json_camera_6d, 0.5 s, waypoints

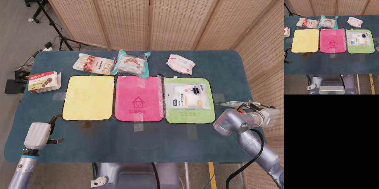R 524 42 672, 17 -77 62, 99 14 -9, 30, tips -35 92 114, -54 121 134, -59 80 103, -62 71 73, -74 69 56. L -384 156 691, 50 -10 86, -3 -99 -10, 103, tips 4 56 144, 13 150 149, 30 78 108, 41 74 87, 54 72 71. Camera 829, 1 -36 -93
{"right": {"position": [0.524, 0.042, 0.672], "rotation": [0.024, -0.627, -0.779, 0.986, 0.144, -0.085], "gripper": 0.030, "thumb": [-0.035, 0.092, 0.114], "index": [-0.054, 0.121, 0.134], "middle": [-0.059, 0.080, 0.103], "ring": [-0.062, 0.071, 0.073], "little": [-0.074, 0.069, 0.056]}, "left": {"position": [-0.384, 0.156, 0.691], "rotation": [-0.866, -0.028, 0.500, -0.028, -0.994, -0.103], "gripper": 0.103, "thumb": [0.004, 0.056, 0.144], "index": [0.013, 0.150, 0.149], "middle": [0.030, 0.078, 0.108], "ring": [0.041, 0.074, 0.087], "little": [0.054, 0.072, 0.071]}}

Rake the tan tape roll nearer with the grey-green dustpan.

{"right": {"position": [0.481, -0.009, 0.633], "rotation": [-0.234, -0.749, -0.620, 0.968, -0.238, -0.078], "gripper": 0.000, "thumb": [-0.035, 0.092, 0.114], "index": [-0.054, 0.121, 0.134], "middle": [-0.059, 0.080, 0.103], "ring": [-0.062, 0.071, 0.073], "little": [-0.074, 0.069, 0.056]}, "left": {"position": [-0.384, 0.156, 0.691], "rotation": [-0.866, -0.028, 0.500, -0.028, -0.994, -0.103], "gripper": 0.103, "thumb": [0.004, 0.056, 0.144], "index": [0.013, 0.150, 0.149], "middle": [0.030, 0.078, 0.108], "ring": [0.041, 0.074, 0.087], "little": [0.054, 0.072, 0.071]}}
